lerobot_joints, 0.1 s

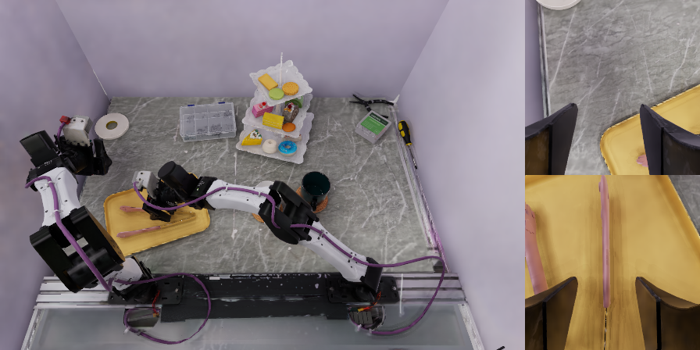R joints 64 147 119 -5 -21 -12, 242 316 36, 1 86 -51, 100 -3 -2, 59. L joints 37 80 59 -24 33 28, 339 459 163, 81 -9 -58, -11 -99 0, 60. Camera -183 4 944, 52 -3 -86, -1 -100 2
{"right_j1.pos": 64.0, "right_j2.pos": 147.5, "right_j3.pos": 119.3, "right_j4.pos": -5.2, "right_j5.pos": -21.3, "right_j6.pos": -11.9, "right_grip.pos": 65, "left_j1.pos": 37.0, "left_j2.pos": 80.4, "left_j3.pos": 59.0, "left_j4.pos": -23.6, "left_j5.pos": 33.5, "left_j6.pos": 28.5, "left_grip.pos": 67}

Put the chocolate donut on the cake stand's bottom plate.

{"right_j1.pos": 62.8, "right_j2.pos": 134.0, "right_j3.pos": 107.9, "right_j4.pos": -0.3, "right_j5.pos": -13.1, "right_j6.pos": -6.0, "right_grip.pos": 66, "left_j1.pos": 37.0, "left_j2.pos": 80.4, "left_j3.pos": 59.0, "left_j4.pos": -23.6, "left_j5.pos": 33.5, "left_j6.pos": 28.5, "left_grip.pos": 67}
